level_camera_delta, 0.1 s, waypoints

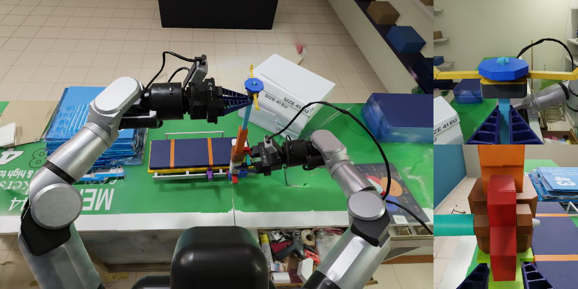R 97 727 457, -98 20 -7, -8 -3 100, 32. L 95 426 448, 100 -4 8, 8 3 -100, 11. Camera 922, 3 81 59, 100 -4 0

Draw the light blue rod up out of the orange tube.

R500501500499500499468 L502507500499500500489
